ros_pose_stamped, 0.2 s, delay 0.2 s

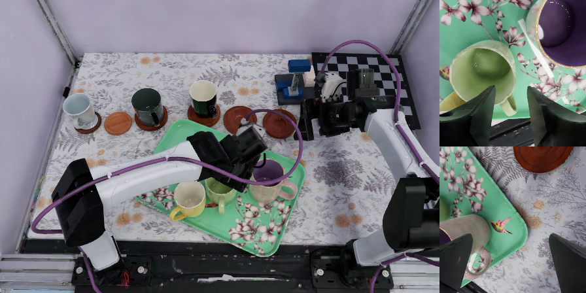R 337 -212 156, 43 50 -75, 41 -85 -33, 89. L 207 -10 138, 42 -23 -88, -49 -87 -1, 35. Camera -176 4 948, 51 3 -86, 1 -100 -2
right_pose: {position: {x: 0.3375, y: -0.2119, z: 0.1560}, orientation: {x: -0.922, y: -0.154, z: -0.273, w: 0.226}}
right_gripper: {position: 0.0886}
left_pose: {position: {x: 0.2068, y: -0.0097, z: 0.1378}, orientation: {x: 0.937, y: -0.249, z: 0.240, w: 0.058}}
left_gripper: {position: 0.0351}

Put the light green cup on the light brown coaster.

right_pose: {position: {x: 0.3375, y: -0.2117, z: 0.1561}, orientation: {x: -0.922, y: -0.154, z: -0.273, w: 0.226}}
left_pose: {position: {x: 0.2064, y: -0.0142, z: 0.1042}, orientation: {x: 0.934, y: -0.248, z: 0.248, w: 0.066}}
left_gripper: {position: 0.0359}
